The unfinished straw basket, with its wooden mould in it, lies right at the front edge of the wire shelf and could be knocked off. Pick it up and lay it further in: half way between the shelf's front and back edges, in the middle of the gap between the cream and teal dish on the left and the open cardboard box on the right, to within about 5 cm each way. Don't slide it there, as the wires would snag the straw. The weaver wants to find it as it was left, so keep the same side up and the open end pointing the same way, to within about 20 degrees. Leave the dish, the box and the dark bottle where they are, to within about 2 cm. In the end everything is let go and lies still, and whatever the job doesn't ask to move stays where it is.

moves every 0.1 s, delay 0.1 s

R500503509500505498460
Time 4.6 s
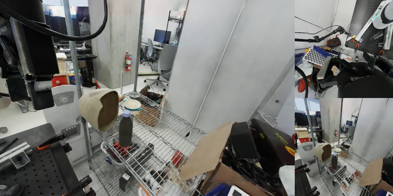C529 R459533290513595472416526548089e348461246

R499507518500509497460
R499512532499516495460
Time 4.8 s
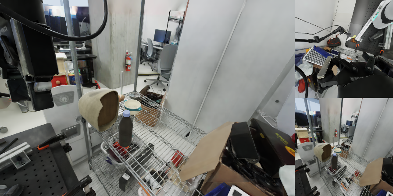C529 R459534290513595471417527550082e348461246

R499516543499520493460
R501514538500518494469
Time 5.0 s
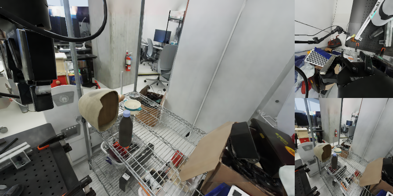C529 R458535294514594470422529555063e350460248

R503513540500519494478
R504512541500521494487
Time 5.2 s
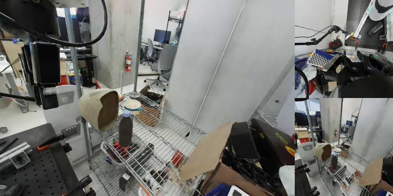C529 R457538300514593467428533561044e352458251

R505508535501518495500
R505510538500519494500
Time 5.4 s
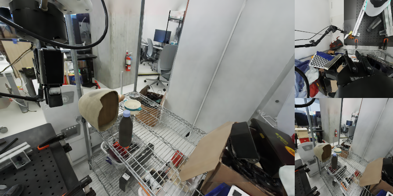C529 R457540305514593466435535567036e355457254

R505511541500522494500
R505509535501519495500
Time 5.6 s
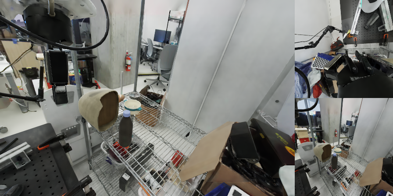C529 R457542310514592464442537573036e358455258

R505511539501520495500
R505512542500522494500
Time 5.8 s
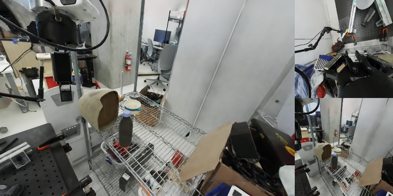C529 R457543315513592462450539577036e361454262

R505509536500518495500
R503511539500520495500
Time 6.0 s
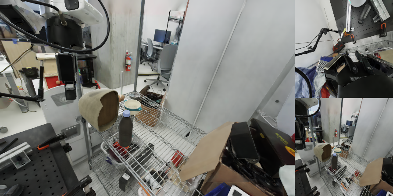C529 R457545321513591461459541582036e365453265

R502512541500522495500
R502509534500519496500
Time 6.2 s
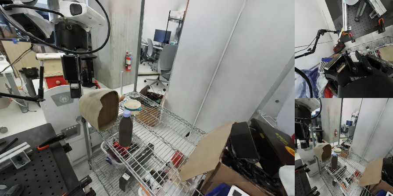C529 R457547326513591460467542585036e369452269

R501509537499520496500
R501510540499522495500
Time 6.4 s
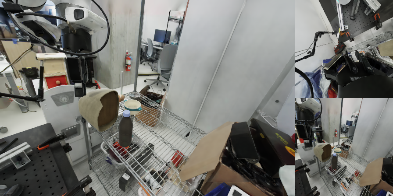C529 R457549331512590459476543587036e373452273

R501507534499519496500
R501509537499520496500
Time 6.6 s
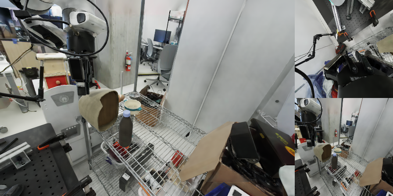C529 R457551337511590458486543589036e377452276

R501510540499522495500
R502508533499519496500
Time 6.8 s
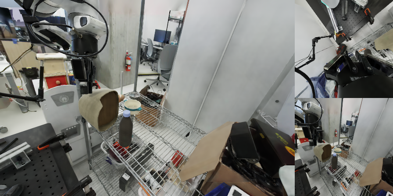C529 R457553342510590457495543590036e381453280

R501509537498520496500
R501510540498522495500
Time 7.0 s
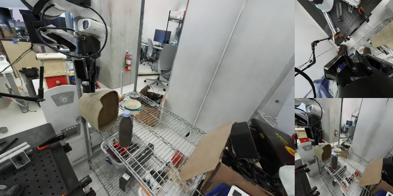C529 R457555347508590457505543590036e386454284

R501507535498519496500
R501508539497520495500
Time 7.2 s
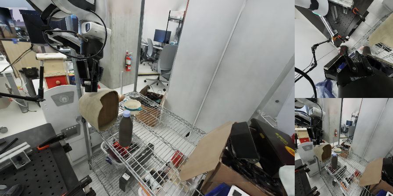C529 R456556352506590456515543589036e390455287

R502509541497521494500
R503507535497518495500
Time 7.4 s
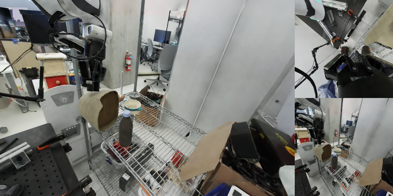C529 R456558357503589455524543587036e394457291

R503509538497519494500
R503509540497520494500
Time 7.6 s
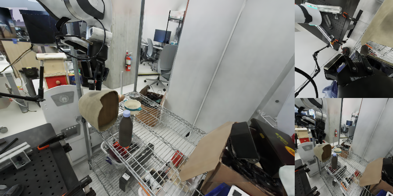C529 R456560363501589455533543584036e399459295

R503507535497517494500
R503507534497517495500
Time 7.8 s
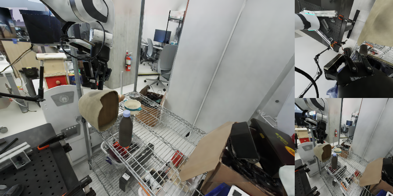C529 R455562368500589454542542581036e402462299

R504506531497516495500
R505504528497515495500
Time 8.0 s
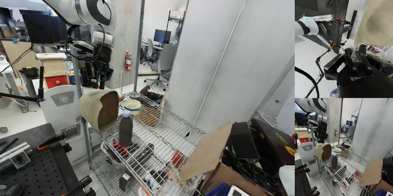C529 R455563373498589454549541577036e405465303

R505503525497513495500
R505501518498510496500
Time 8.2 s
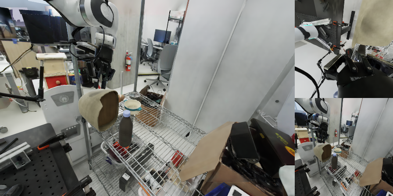C529 R455565377496588453555541573036e408467306

R505500515498508497500
R505499512498507497500
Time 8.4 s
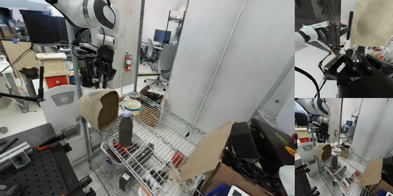C529 R455566380496588453559540570036e409469308

R504499510498507497500
R503499510498507497500
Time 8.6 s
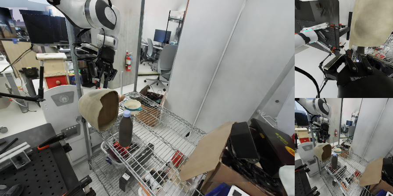C529 R455566381495588453561540569036e410471310

R503499510498507497500
R503499510498506498500
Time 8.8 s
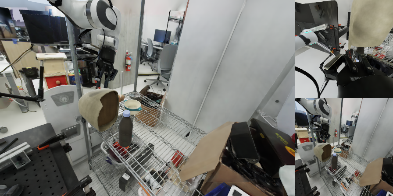C529 R456566383495588453563539567036e411472311

R503499508498505498500
R503498505498504499500
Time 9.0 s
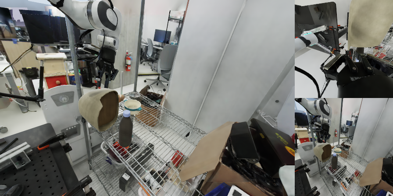C529 R456567384494588453565539565036e411473312

R502497502498503499500
R502496501498502499500
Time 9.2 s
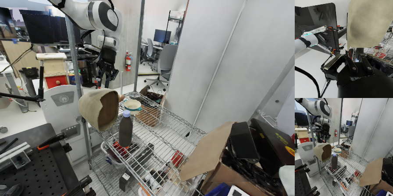C529 R456567385494588453566539564036e411474313

R502496500
R502496500
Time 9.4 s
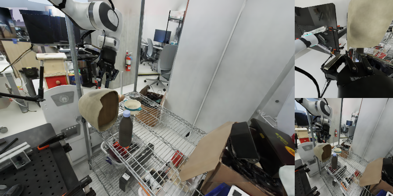C529 R456567385494588453566539564036e412474313

R502497500
R502498500
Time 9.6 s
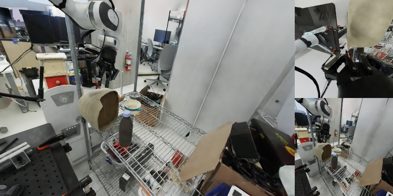C529 R456567385494588452567539563036e412474313

hold
hold
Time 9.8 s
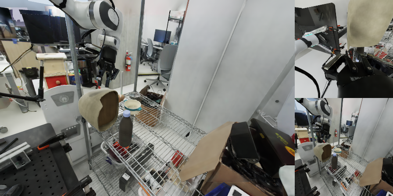C529 R456566385494587452567539563036e412474314

hold
hold
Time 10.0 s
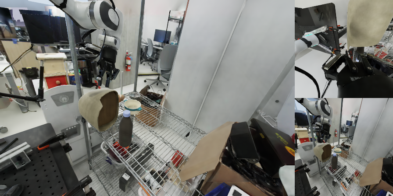C529 R456566385494587452567539563036e412474314

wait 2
R504508488
R507517477500501500500
R509524468
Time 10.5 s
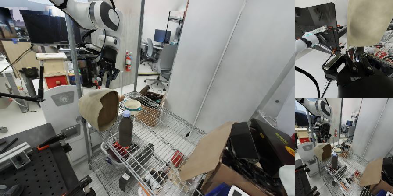C529 R457567384494587451568540562036e412475314

R507533466
R502537466
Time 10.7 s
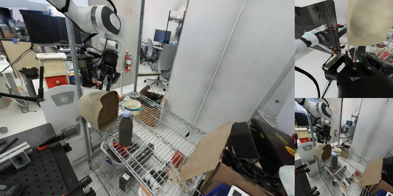C529 R458571381493586450568541561036e413475313

R498537467
R494536469503499499500
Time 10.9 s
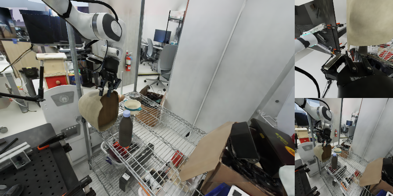C529 R459577377492586450569541560036e413474312

R492533472503499499500
R492528475503499499500
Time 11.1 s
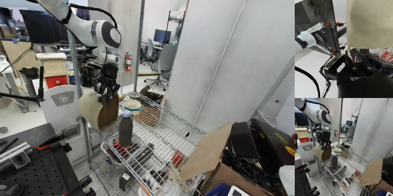C529 R459583374492586450568541560036e414474311

R493518481503499499500
R493514485503499498500
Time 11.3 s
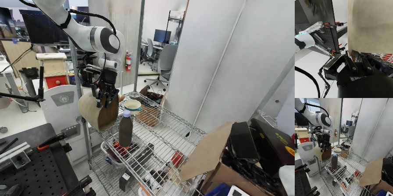C529 R458588371491586450568542560036e414474311

R492511488503499498500
R492511490503500498500
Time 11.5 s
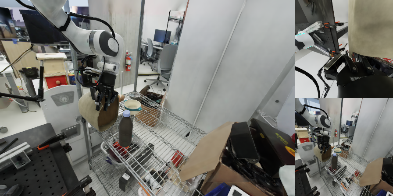C529 R457591370492586450568542561036e414473311

R492510491
R493509491
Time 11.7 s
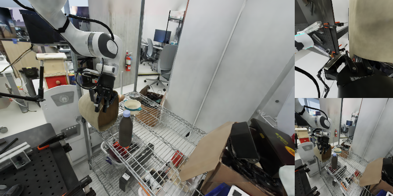C529 R456593369492586450568541561036e414473311

R495506492
R495505494
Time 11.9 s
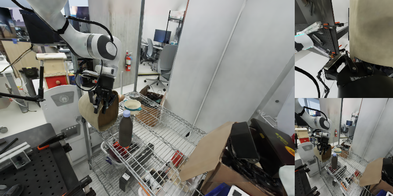C529 R456594369492586450568541560036e414473311

R494504496
R493505497
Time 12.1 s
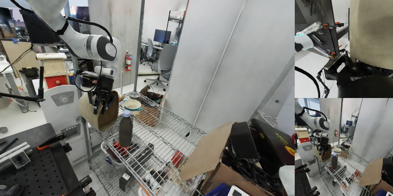C529 R455595368492586450568541560036e414473311

R493504498
R494503498
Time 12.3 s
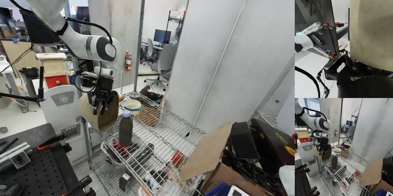C529 R455596368492586451568541560036e414473311

R495502498
R496502498
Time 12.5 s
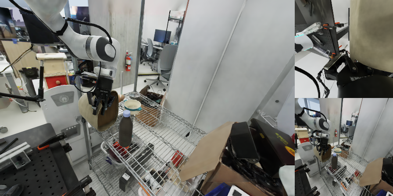C529 R454596368492586450568541560036e414473311

R496502498
R496500497
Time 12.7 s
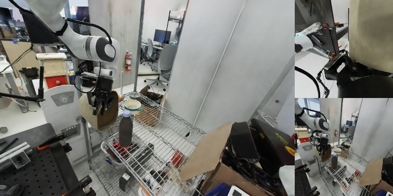C529 R454596369492587451568540561036e414473311

R497498497
R498497497
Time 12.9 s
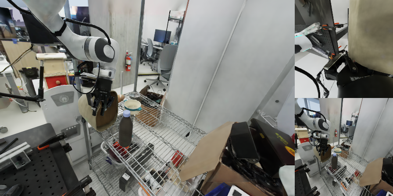C529 R454597368493587452568540561036e413473310

R499497498
hold
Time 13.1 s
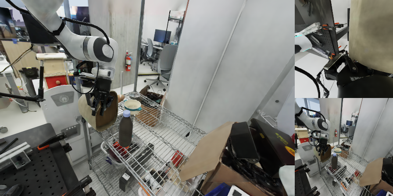C529 R453596368493588452568539562036e413472310

hold
hold
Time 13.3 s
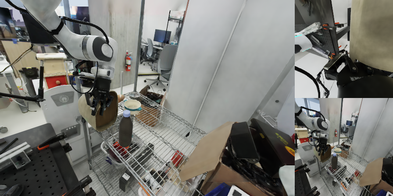C529 R453596368494588452568539562036e412471309

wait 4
R500501502
R500501502
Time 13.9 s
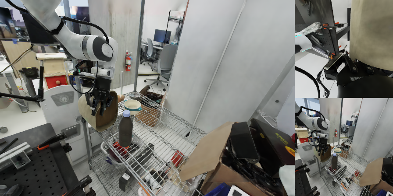C529 R453596367493588452569539562036e412471309

R500501502
R500501501
R500501501
hold
hold
R500501501
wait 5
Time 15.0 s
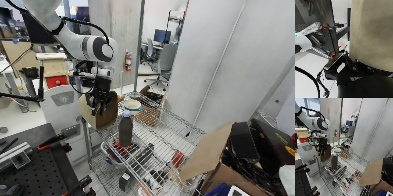C529 R453596368493588452569539562036e412472309

hold
hold
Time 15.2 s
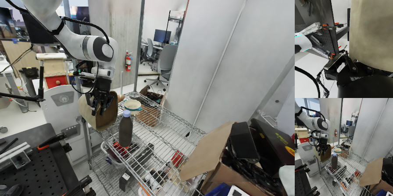C529 R454596368493588453569539562036e412472309

hold
R498502500499500500464
R496505500499500500464
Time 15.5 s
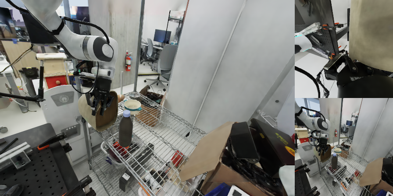C529 R454596368493588453569539562035e413472309

R496505500499500500467
R497503500499500500477
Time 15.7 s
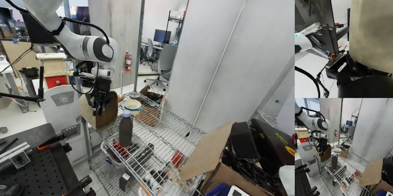C529 R453597368493588452568539562019e413472309

R498502501500500500486
R497504499499500500489
